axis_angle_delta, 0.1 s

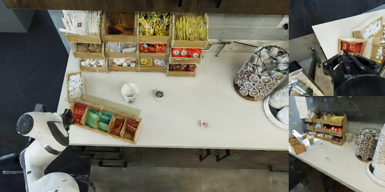R 457 499 97, 36 -10 -93, 91 -18 37, 3. Camera 126 120 1112, 45 4 -89, 10 -100 1

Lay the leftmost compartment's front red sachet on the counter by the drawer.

position: -6.0 -1.8 2.3; rotation: 0.67 0.65 -0.36 3.1; gripper: 0.0
